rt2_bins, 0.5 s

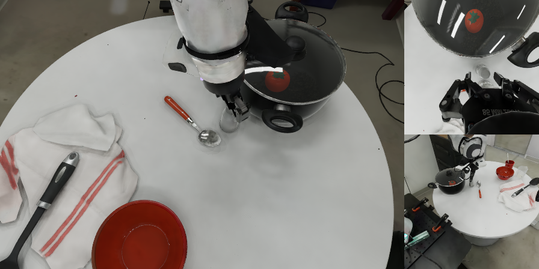R 595 21 75, -12 19 -97, 88 48 -2, 68. Camera 903 -43 549, -45 1 -89, 2 100 0

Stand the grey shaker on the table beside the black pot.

0 127 130 116 128 128 128 58
